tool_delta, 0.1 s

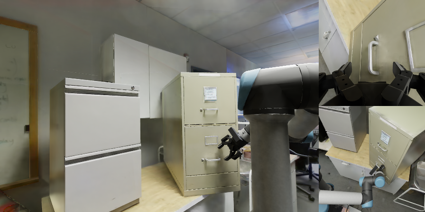R 375 268 939, -60 67 44, -12 -62 78, 77. Camera 539, 0 -3 100, 100 2 0

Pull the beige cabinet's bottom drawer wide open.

R505495519500500500459
